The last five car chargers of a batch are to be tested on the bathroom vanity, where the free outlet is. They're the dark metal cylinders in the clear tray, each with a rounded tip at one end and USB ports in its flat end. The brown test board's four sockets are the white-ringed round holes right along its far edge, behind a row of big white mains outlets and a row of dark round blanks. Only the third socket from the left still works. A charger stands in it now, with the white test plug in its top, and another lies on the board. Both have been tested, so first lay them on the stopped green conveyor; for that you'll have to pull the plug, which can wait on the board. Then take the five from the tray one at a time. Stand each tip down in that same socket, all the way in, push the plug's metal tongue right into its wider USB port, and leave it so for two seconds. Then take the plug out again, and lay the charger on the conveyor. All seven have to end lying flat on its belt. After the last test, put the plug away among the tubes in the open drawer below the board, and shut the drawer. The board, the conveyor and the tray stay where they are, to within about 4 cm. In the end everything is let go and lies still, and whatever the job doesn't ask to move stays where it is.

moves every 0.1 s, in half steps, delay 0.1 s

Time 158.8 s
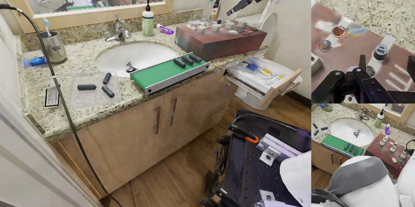C544 R600550478440570539555500584056e635467340

R523460408503462507500
R522472404503462507500
R520476404503462507500
R518486404505464507500
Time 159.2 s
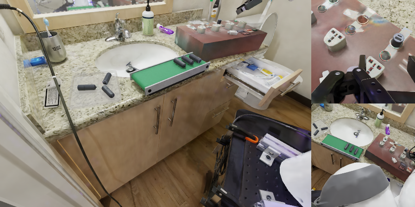C544 R605547467433569528541502591056e639464335

R518492404505464507500
R510492429505472505500
R506500436505474505500
R501504443505476505500
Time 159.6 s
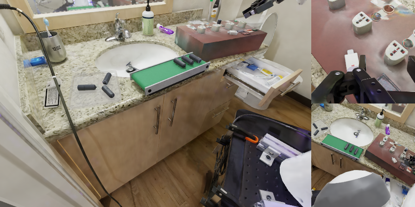C544 R608548456429567519528502596056e641463331

R499506445505476505500
R501500458505480505500
R500502465505482505500
R500506474506482503500
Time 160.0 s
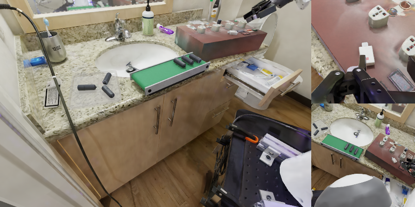C544 R609551450426566514520502598056e643462330

R498508477506482503500
R499510480504482503500
R501514482504484503500
R505514485504484503500
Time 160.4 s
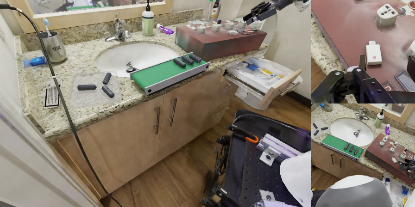C544 R608552447425565511516502599056e643463330

R504516486504484503500
R504512488504484503500
R503504492504488503500
R503498496504490503500
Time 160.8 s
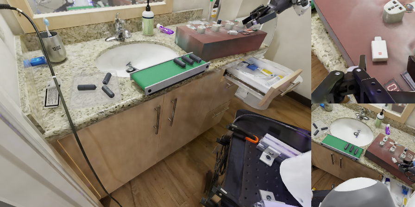C544 R608555446424565508513502599056e644464330

R504494499504490503500
R504494499504490501500
R504494499504490501500
R504494501504492501500
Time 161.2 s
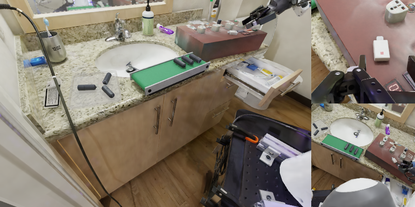C544 R608555445424565507511502599056e644464331

R504496503504494503500
R502498502
hold
hold
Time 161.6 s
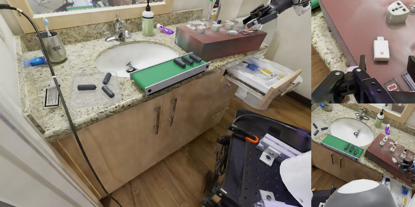C544 R608555445423564506508500600056e645465331

hold
hold
hold
hold
R484512501498502498486
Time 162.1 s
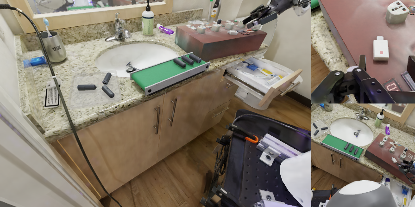C544 R609555445423564506508500600056e645466331

R471522501498502498486
R469524501498502498489
R469530503
R475532506
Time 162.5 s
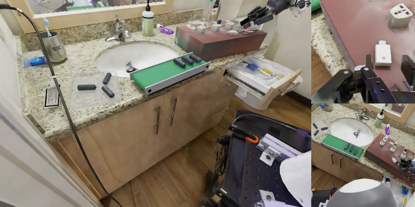C544 R605556445423563504505501600042e645466332

R479532507500506498500
R485528506500506498500
R487524506501506496500
R487524506501506496500
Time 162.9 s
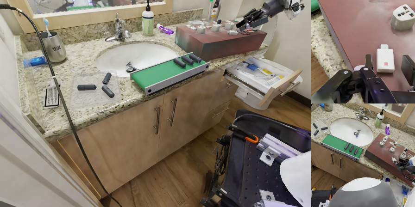C544 R602559445422563503505501600042e644467334

R487524506501506496500
R485524506501506496500
R485524506503506496500
R489520504503506496500
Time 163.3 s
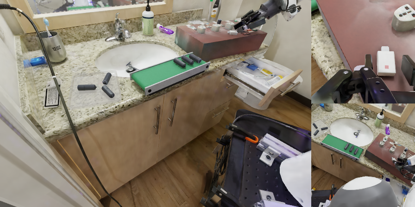C544 R600560445423563503505501600042e644467334

R493516503503506496500
R497514504502506498500
R499512504502506498500
R499510504502506498500
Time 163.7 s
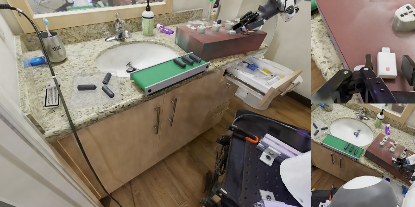C544 R599561445423563503505501600042e644468335

R499510504502506498500
R498508502502506498500
R498504502
hold
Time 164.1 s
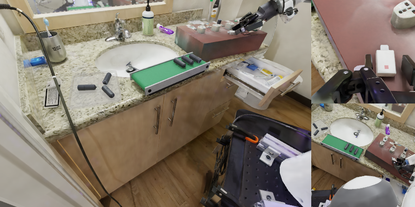C544 R599563446423564505507500600042e644468335

R500496498
R500494498
R503494496
R503496496
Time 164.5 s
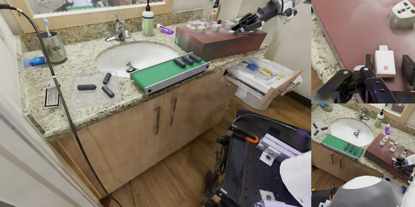C544 R599563446423564506508500600042e644467335

R501498496
hold
hold
hold
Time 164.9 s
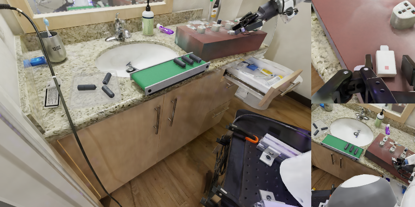C544 R599563446424564506508500600042e643467334

hold
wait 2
R500500502500500500460
R500500502500500500460
R500500502500500500460
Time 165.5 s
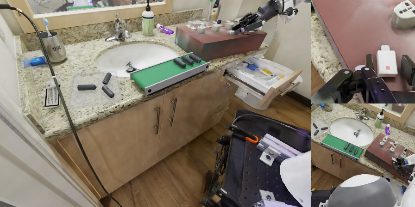C544 R599563446424564506508500600035e643467334

R500500502500500500469
R502500502500500500477
R502500502500500500477
R502500502500500500477
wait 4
R502480502
R500462502502498498490
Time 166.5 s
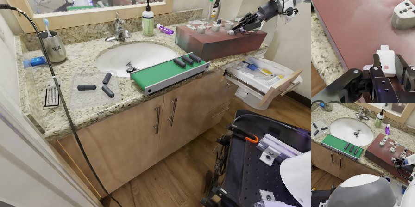C544 R599563446424564506508500600023e643466334

R500452502511486494490
R496448499518476489490
R494450497525468484490
R495456495530462480490
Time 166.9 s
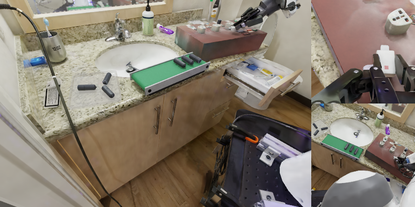C544 R599558448426567508503492600023e641464333

R496464497532458479490
R498468500532456477490
R499472504532456477490
R499474508532458479490
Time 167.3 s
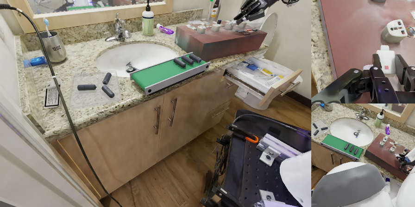C544 R599552450432573507483475595023e638462332

R498478512532458479490
R499480516534458477490
R500484522534458477490
R500486526536460477490
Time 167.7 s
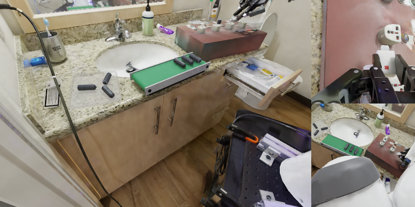C544 R598549452439579507461462584023e635460333

R499490530536460477490
R501492531536460475490
R501494531536460475490
R501494531536460475490
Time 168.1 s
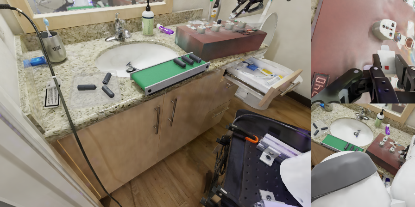C544 R597547457446584511441454566023e633460333

R501494531536460477490
R501494533536460477490
R501496533536460477490
R501498533536460475490
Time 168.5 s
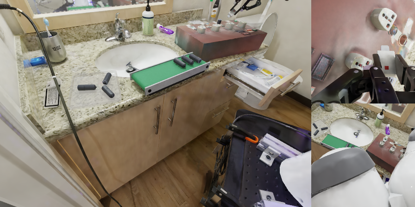C544 R597546462453587517425451544023e632460334

R499502532536460475490
R497506532536460477490
R495510532536460477490
R497512532536460477490
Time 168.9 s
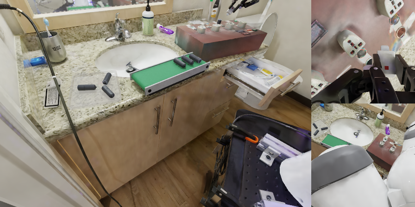C544 R596545467459588525413454519023e631460334

R495514532536460477490
R495514534538460480490
R493516533538458480490
R493518533538458480490
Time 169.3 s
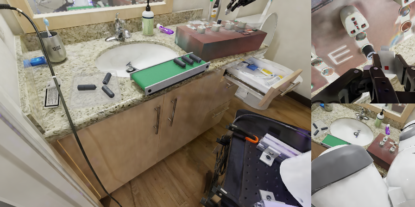C544 R596545472464587534407464493023e631460335

R493518533536458479490
R495518534536460479490
R496514524527470486490
R495514519524472490490
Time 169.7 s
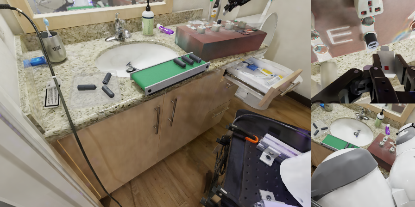C544 R595547477466584542407478470023e632462337

R495514517524474490490
R497512518524474490490
R497514516524474490490
R498514514524474490490
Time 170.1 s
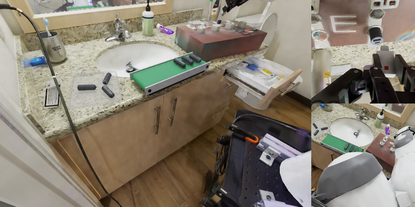C544 R595549480466581547411488457023e633465338

R498514512524476492490
R498510510519480495490
R499508506515486496490
R499502504510490500490
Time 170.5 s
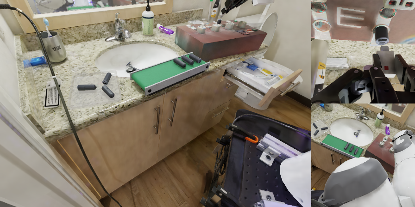C544 R594551482466579551415498447023e636467339

R498498502508494501490
R498496500506496501490
hold
hold
